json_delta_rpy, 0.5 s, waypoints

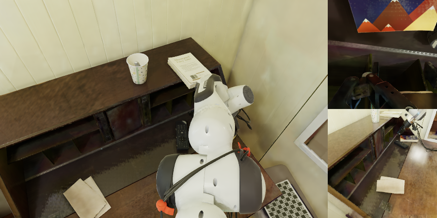R 679 -437 74, 58 21 -79, -29 96 4, 71. Camera 148 -2 897, 57 -28 -77, -44 -90 0

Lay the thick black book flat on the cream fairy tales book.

{"arm": {"position": {"x": 1.2, "y": -23.5, "z": -39.5}, "rotation": {"roll": -2.8, "pitch": 1.8, "yaw": 0.7}}}
